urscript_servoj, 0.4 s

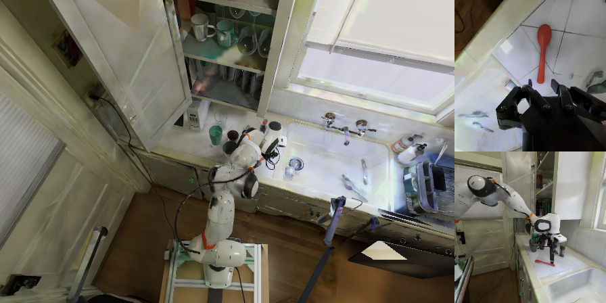R joints -7 40 -22 -94 16 133 20, 619 -312 49, 1 -5 -100, 83 56 -2, 56. Camera -95 -33 1493, 45 -1 -89, 0 -100 1
servoj([-0.1279, 0.7043, -0.3855, -1.6436, 0.2807, 2.3275, 0.3406])
rq_move(96)

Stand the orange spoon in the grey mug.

servoj([-0.1629, 0.7737, -0.3476, -1.6166, 0.3163, 2.3735, 0.3093])
